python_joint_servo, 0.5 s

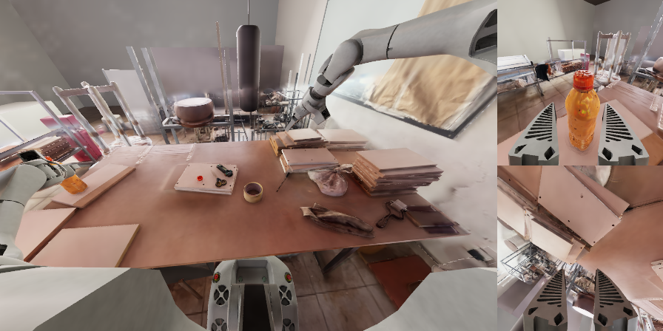R joints 50 -38 -125 -78 -86 46 -3, 628 -214 259, 61 11 -78, -56 76 -33, 74. L joints 66 51 -27 -69 -54 34 26, 370 907 130, 51 73 -45, 82 -57 0, 114. Base. Camera -107 25 566, 78 0 -63, 0 -100 0
right.servo_j([0.869, -0.666, -2.178, -1.367, -1.508, 0.795, -0.053])
right.gripper.move(0.074)
left.servo_j([1.151, 0.895, -0.469, -1.198, -0.939, 0.592, 0.450])
left.gripper.move(0.114)
base.move(0.000, 0.000, 0.000)

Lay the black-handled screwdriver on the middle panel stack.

right.gripper.move(0.075)
left.servo_j([1.376, 0.804, -0.680, -1.589, -1.065, 0.739, 0.656])
left.gripper.move(0.115)
